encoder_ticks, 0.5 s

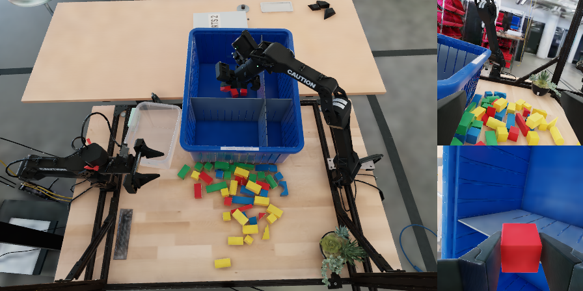R joints -38 121 125 -58 -14 50, 297 -13 247, 15 59 -79, 16 -81 -57, 27. L joints -4 5 5 2 -2 -13, -11 220 234, -3 -100 5, -97 4 23, 80. Camera -334 20 1026, 44 0 -90, -2 -100 -1
1617,3422,3466,1388,1888,2617,27,2005,2099,2109,2068,2023,1904,80

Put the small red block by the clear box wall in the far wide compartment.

1574,3646,3551,1352,1884,2636,12,2005,2099,2109,2068,2023,1904,80
